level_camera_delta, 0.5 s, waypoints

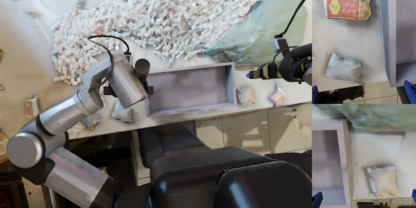R 480 712 31, 0 100 1, 99 0 11, 103. L -30 732 -41, 2 99 -11, 100 -2 1, 103. Camera 914, 9 99 -12, 100 -9 0

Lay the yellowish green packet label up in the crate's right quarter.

R500500500 L460603394514531500500
